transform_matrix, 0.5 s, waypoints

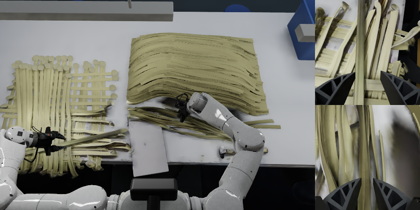R 501 -135 46, 12 36 -93, 95 -30 0, 19. L 298 508 119, 12 -49 -86, -97 -24 0, 49. Camera 56 -13 1200, 40 1 -92, 1 -100 -1
right matrix: 0.279 0.953 0.117 0.501 0.883 -0.303 0.360 -0.135 0.378 0.003 -0.926 0.046; gripper: 0.019
left matrix: 0.211 -0.970 0.121 0.298 -0.838 -0.243 -0.488 0.508 0.503 0.001 -0.864 0.119; gripper: 0.049

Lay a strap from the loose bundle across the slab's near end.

right matrix: 0.279 0.953 0.116 0.500 0.884 -0.302 0.358 -0.136 0.376 0.003 -0.927 0.043; gripper: 0.016
left matrix: 0.211 -0.970 0.123 0.298 -0.838 -0.244 -0.488 0.508 0.503 0.000 -0.864 0.119; gripper: 0.050
